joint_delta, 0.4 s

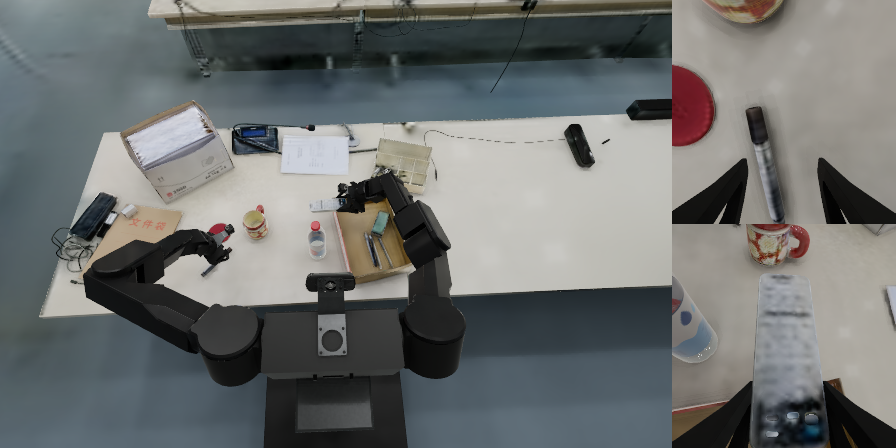R joints -55 12 43 -39 -1 71 1, 555 -40 141, 7 76 -65, 99 0 11, 48. L joints 66 -61 -108 76 63 -25 -29, 403 390 75, 17 -21 -96, -79 -62 -1, 50. Camera -131 0 1275, 47 -2 -88, -4 -100 0

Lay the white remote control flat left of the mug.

R500500500500500500500457 L505540573507425383676517
